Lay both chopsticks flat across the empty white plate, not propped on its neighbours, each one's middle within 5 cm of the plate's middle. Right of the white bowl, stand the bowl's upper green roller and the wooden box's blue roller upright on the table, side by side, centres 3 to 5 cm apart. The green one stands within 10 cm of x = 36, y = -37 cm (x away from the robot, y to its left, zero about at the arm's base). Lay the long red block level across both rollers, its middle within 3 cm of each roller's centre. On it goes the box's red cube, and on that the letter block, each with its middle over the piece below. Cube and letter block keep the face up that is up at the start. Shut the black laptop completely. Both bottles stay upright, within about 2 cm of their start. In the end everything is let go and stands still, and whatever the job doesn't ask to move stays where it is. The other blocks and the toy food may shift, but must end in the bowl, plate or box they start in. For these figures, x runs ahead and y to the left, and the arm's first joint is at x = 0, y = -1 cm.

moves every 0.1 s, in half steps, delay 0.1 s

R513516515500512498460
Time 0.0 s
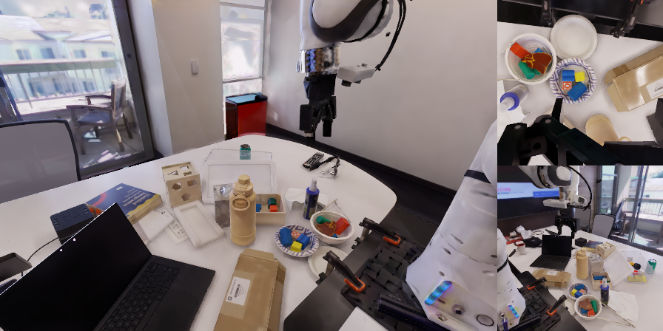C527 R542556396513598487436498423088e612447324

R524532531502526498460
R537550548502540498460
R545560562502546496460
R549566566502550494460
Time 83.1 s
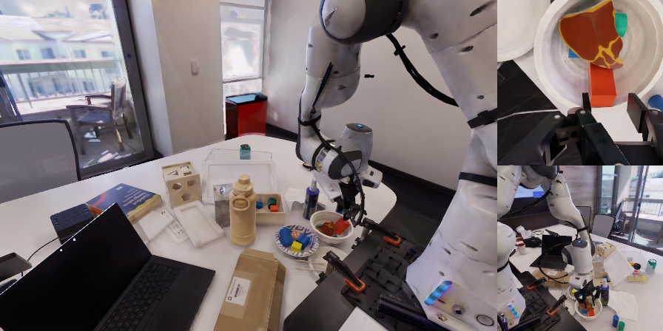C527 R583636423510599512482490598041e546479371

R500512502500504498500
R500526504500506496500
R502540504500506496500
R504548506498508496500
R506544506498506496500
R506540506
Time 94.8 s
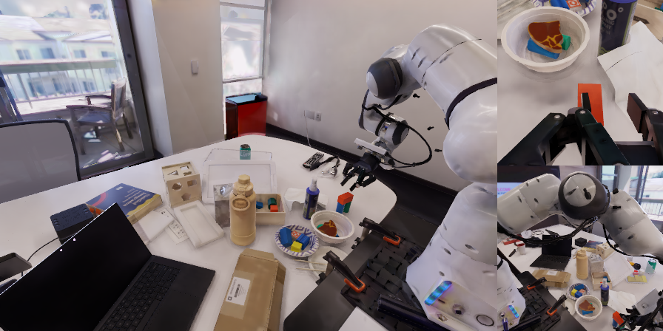C527 R597630462433562459447499585041e597508413

R416468498507464480500
R420482500511462475500
R424490502515460475500
R428494504515460475500
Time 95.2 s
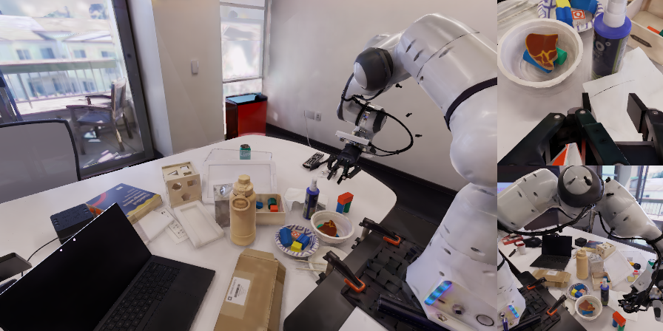C527 R580625463448569449430501572041e584502410

R428494506517460475500
R430496506517460475500
R430496508519460475500
R428498508519460475500
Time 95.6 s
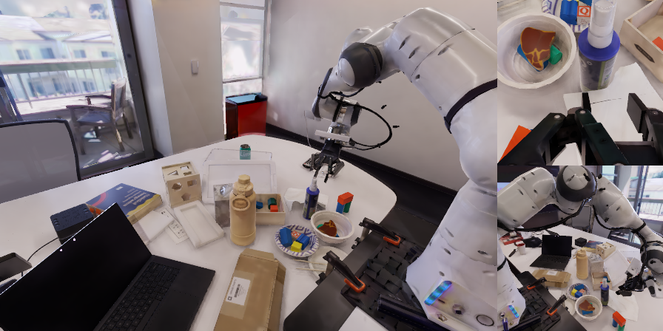C527 R569624463464576446418503558041e574500406

R428498508521460475500
R426500508521460477500e444480465
R426502508521458477500e448484463
R424504506521458479500
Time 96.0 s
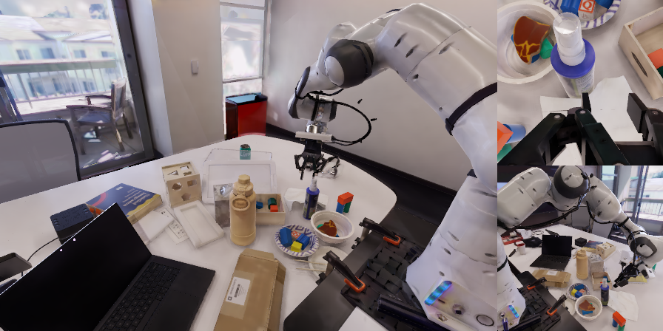C527 R555625463487584447408509538041e562499400

R422506506523460481500
R418510504523460483500
R418512502523460483500
R418516500523460483500
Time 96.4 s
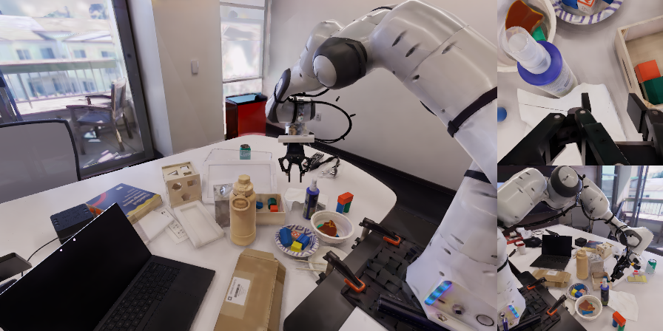C527 R544626462503589454403514521041e554498394

R420520500523460483500
R422528500523460483500
R426536500521462483500
R448532505517472487500
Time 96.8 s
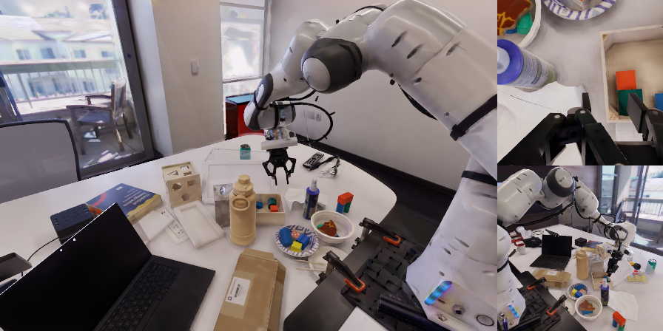C527 R531628459518592464402521504041e546499387

R458538506515478489500
R467538512514482493500
R469538514512484493500
R471534514510486495500
